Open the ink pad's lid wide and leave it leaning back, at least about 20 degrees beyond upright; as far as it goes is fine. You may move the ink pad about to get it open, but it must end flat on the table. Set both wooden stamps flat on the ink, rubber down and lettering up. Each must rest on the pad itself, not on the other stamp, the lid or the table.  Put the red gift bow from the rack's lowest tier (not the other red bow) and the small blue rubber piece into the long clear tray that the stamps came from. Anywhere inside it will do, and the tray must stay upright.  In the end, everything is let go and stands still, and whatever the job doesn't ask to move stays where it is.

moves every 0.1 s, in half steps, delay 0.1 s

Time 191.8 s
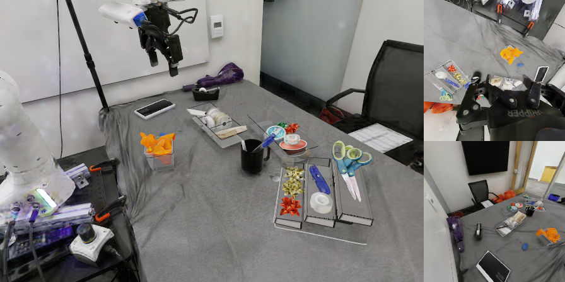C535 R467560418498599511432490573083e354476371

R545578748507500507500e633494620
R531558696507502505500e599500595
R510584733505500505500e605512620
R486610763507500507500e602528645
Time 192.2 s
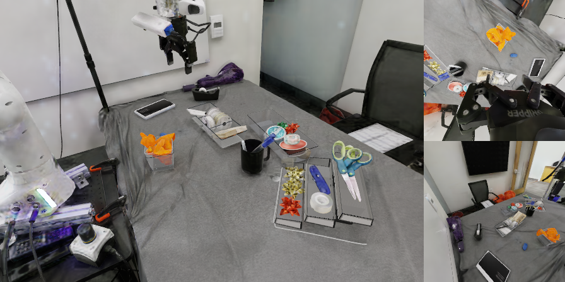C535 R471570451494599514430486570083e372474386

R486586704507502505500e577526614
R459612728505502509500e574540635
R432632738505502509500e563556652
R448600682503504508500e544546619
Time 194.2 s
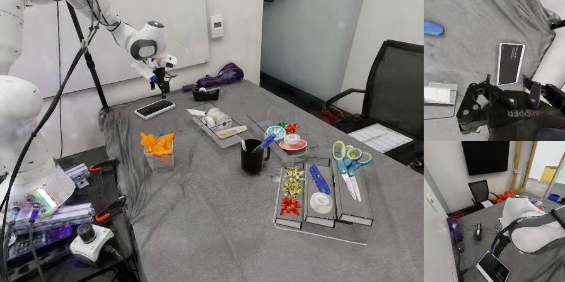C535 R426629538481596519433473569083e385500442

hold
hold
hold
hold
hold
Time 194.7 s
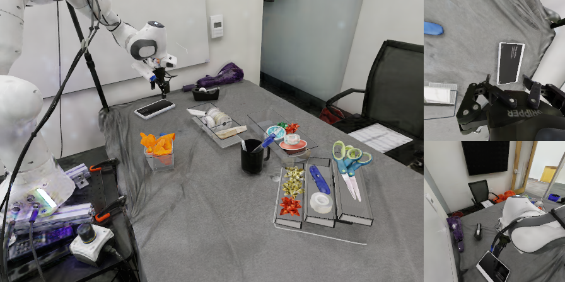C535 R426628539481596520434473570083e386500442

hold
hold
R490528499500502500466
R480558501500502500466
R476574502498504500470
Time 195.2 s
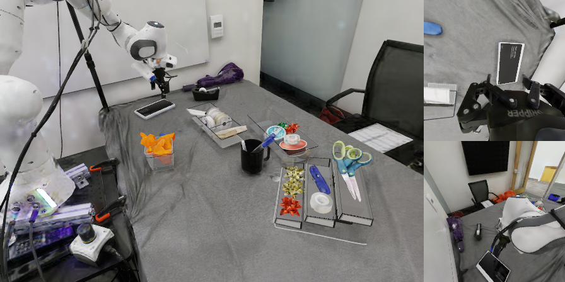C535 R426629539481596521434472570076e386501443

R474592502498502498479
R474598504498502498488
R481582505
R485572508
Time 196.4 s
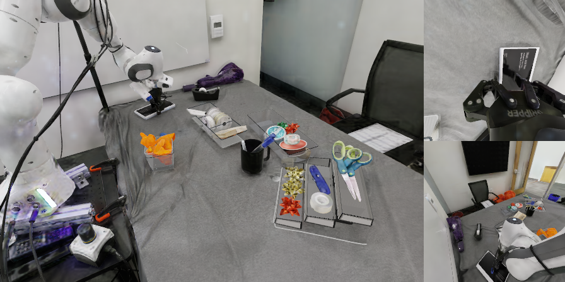C535 R417653542481596520437472572049e387513452

R487512524500502498500
R487510524
R486510526
R486510526500504498500
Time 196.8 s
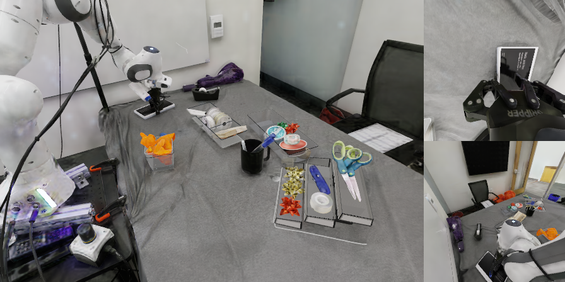C535 R415653544481596521437472573049e386514453

R487510524
R487510524
R487510524500504498500
R487510524
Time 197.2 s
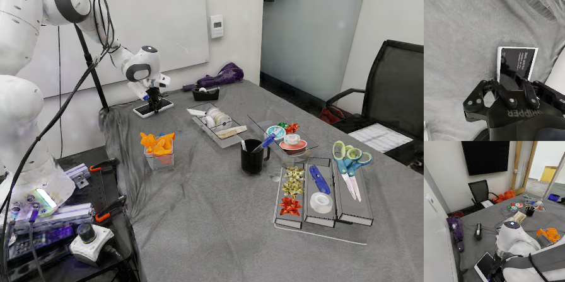C535 R413653547481596522439471574049e385515454

R488510526497504496500
R488510526497504496500
R488510526
R489512524497504496500
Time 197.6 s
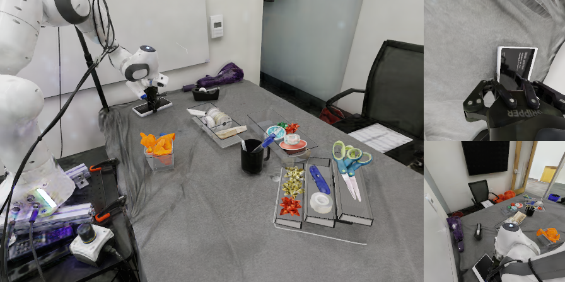C535 R411653550481596522441471575049e384516455

R491512524
R493512523497504496500
R493510523
R491510524
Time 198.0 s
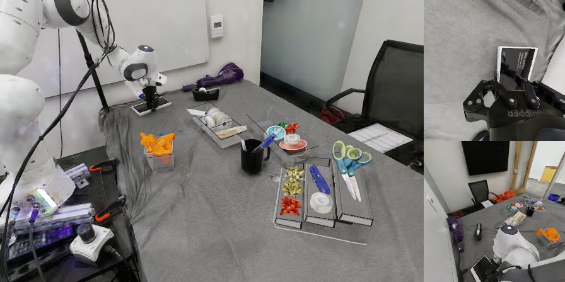C535 R409653553482596523443471577049e382517456

R491510524497502496500
R491510522
R491510522497502496500
R491510522497502496500
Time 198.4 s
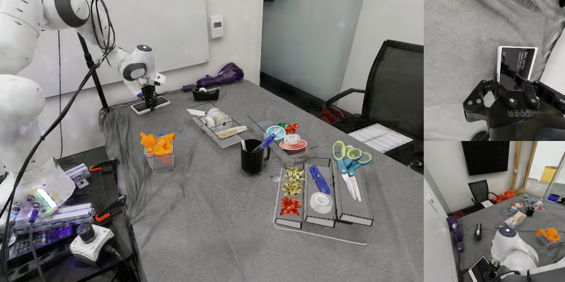C535 R407653556482596524445470578049e381519457

R491510524497504496500
R491510524497504494500
R491512524497502494500
R491510524497502494500
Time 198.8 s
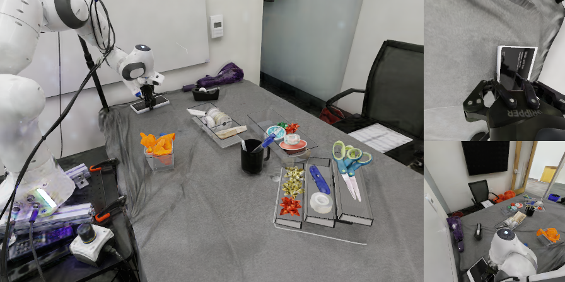C535 R405653559483595524447470580049e380520458

R491510524495502497500
R491510524495502497500
R491512524495502497500
R491512522495500495500
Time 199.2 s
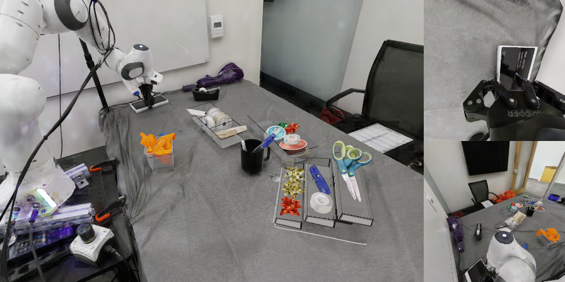C535 R403653562484595525449470581049e378522459

R491512522493500495500
R491512522493500495500
R489512520491500495500
R489512520489500496500
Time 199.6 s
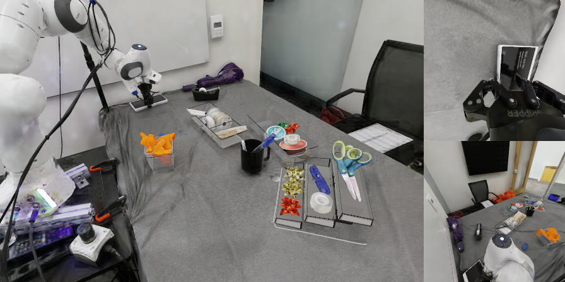C535 R402653566485595526451470582049e376524460

R488512518489500494500
R490514518487500494500
R490514518487498494500
R490514518487498494500
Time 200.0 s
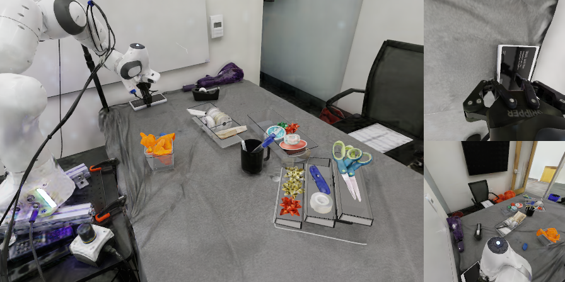C535 R400654569487596524453472584049e374526462

R490514518487500492500
R488514516487502492500
R486514514487502492500
R484516513487502494500
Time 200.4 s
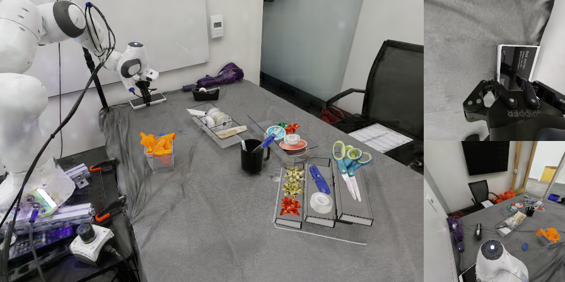C535 R398654572489597522455475586050e372529463

R483516511487504494500
R485516510487502494500
R485516510487502494500
R487516508489500494500
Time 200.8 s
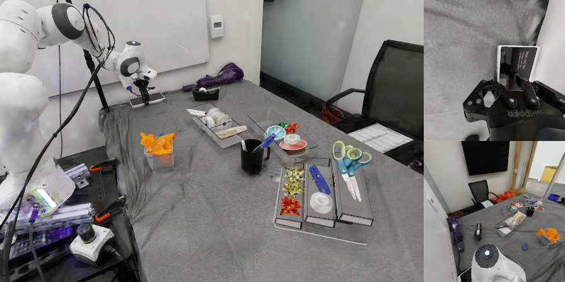C535 R397654574490597520458478588050e370531464

R484518515491498495500
R483518519493496495500
R481518523493496495500
R481518523495496495500
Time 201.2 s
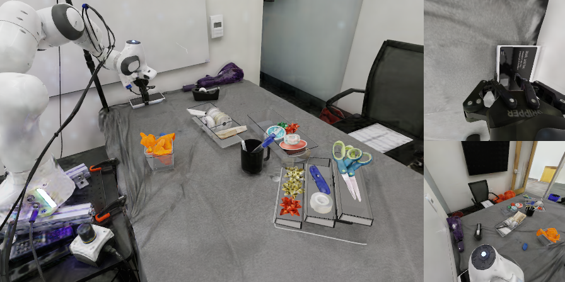C535 R397653574491598517459480589050e369532464

R481518521497496494500
R481518521497496494500
R481520521497496494500
R481520521497496494500
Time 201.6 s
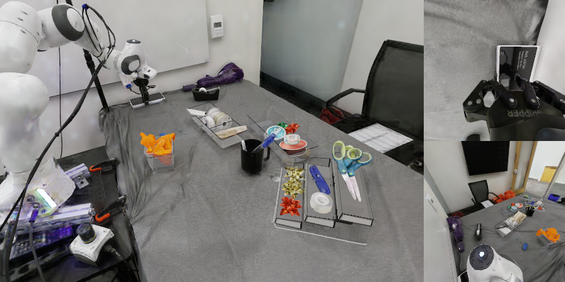C535 R397653574491598516459481589050e369532464

R481520521499496494500
R481520521499496494500
R481520521499496494500
R485504520499496496500
R489490520499496496500
R489480520
R489470520504496497500
R487458522504496497500
R485448524506496499500
R484434529508496499500
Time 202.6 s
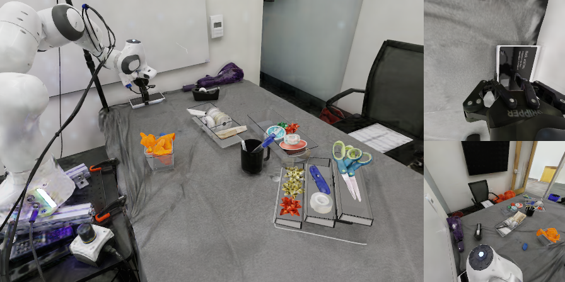C535 R397653574491598516459482589050e369532464

R482424531510496501500
R479420533510496501500
R475420536512496500500
R470422541512494502500
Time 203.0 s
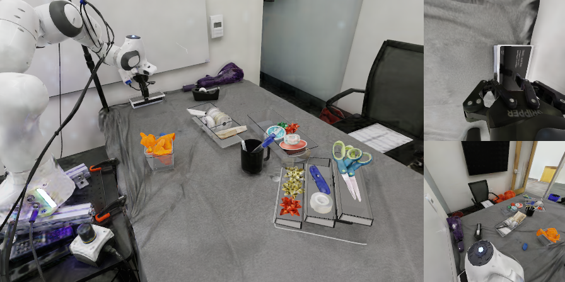C535 R397647575490598518460480589050e370529463

R466428541512494502500
R464436542510494502500
R463444540510494502500
R466450527508494503500
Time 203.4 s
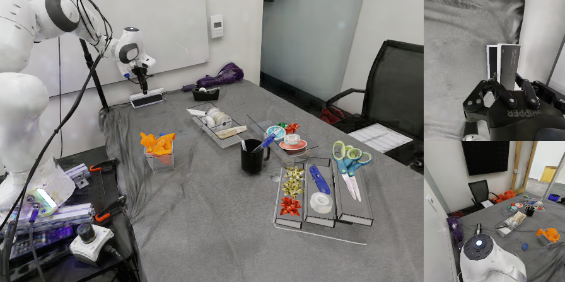C535 R397638579490597522460476588050e369525462

R473454512507496503500
R494456485515496508500
R510454460526496512500
R518466445533494515500
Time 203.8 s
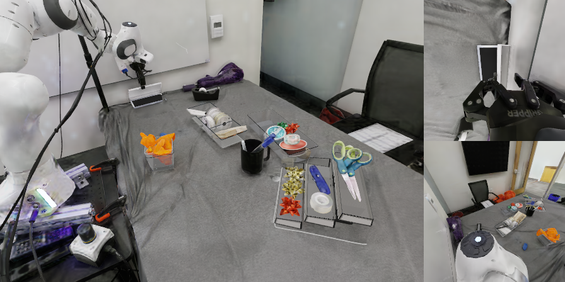C535 R395631583487595529462468587050e370522460

R521476436535492517500
R510484442526490510500
R501492449524490509500
R494498460524492509500
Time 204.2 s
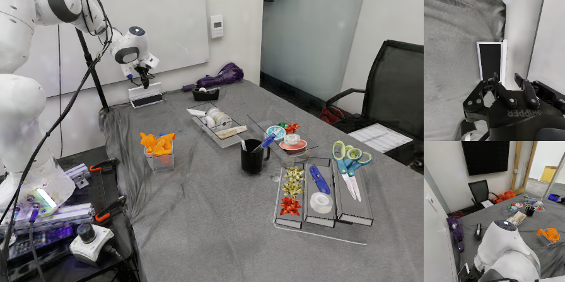C535 R400629579479587545466450580050e378514455

R491502467525492508500
R497506468525492508500
R502506471525492508500
R504506473527492508500
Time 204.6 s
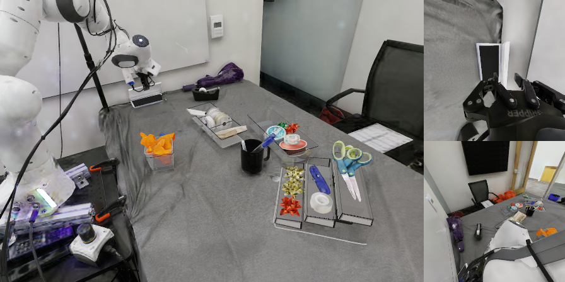C535 R400629576474578557470438572050e386512452

R503504479521492505500
R500506486512492500500
R497508492506494497500
R487508496501494496500
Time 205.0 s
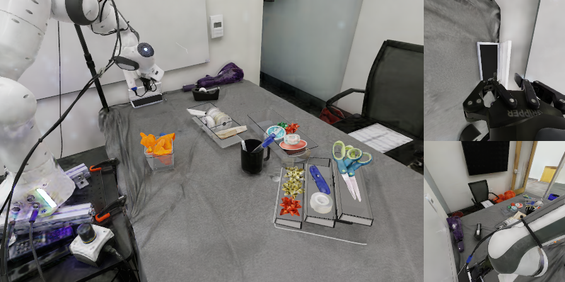C535 R402629573470571564472429565050e393512449

R487510496501494496500
R491510495501494496500
R495510495
R499508496
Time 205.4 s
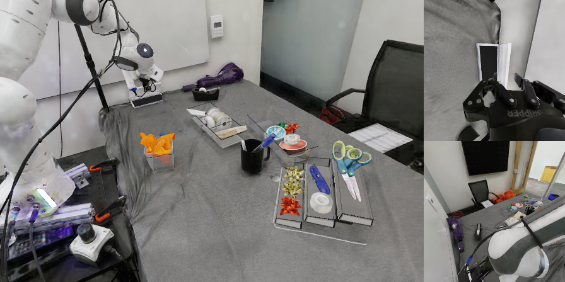C535 R400629573469570564471429564050e393512449

R500504498
hold
hold
hold
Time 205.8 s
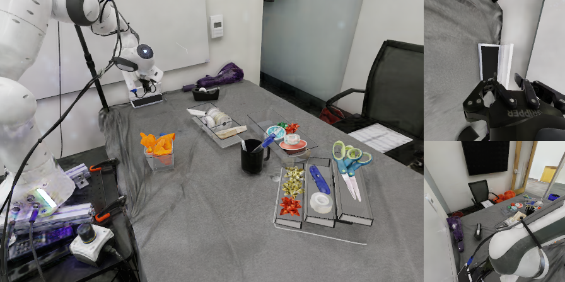C535 R400630573469571564469429563050e393512449

R503494522
R504490538498502500500
R504488542
R500502544
R496516539
R495526535
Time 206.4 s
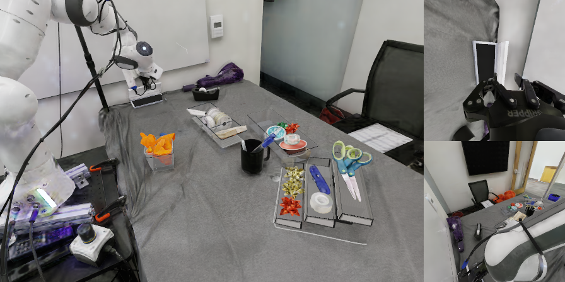C535 R400628577470571564469429563050e392513451

R500524526
R502520526
R504516526
R502514526
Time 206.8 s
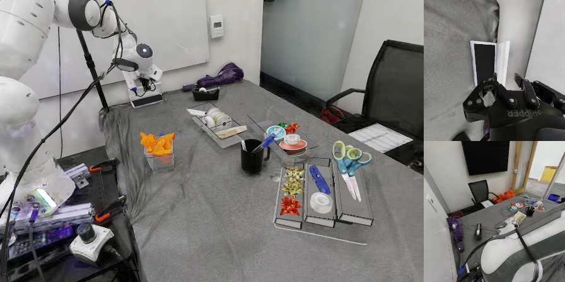C535 R398631580469571564469429563050e391517453

R500514526
R500514526
R502514524
R505510519
